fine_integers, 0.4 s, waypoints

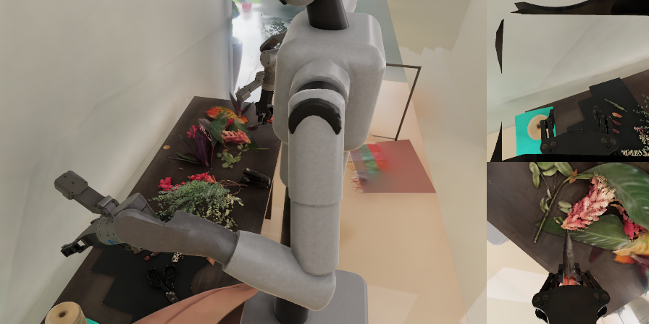R 207 -467 83, 10 11 -99, 78 -63 1, 21. L 461 322 231, 77 -22 -60, -27 -96 1, 72. Camera -2 744 848, 18 -76 -62, -97 -23 0
20740,-46667,8330,-27753,-13322,-2120,2059,46129,32226,23050,26801,-3567,13298,7240

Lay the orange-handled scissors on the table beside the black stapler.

21041,-31528,5083,-28245,-12168,-2225,850,46129,32226,23050,26801,-3567,13298,7240
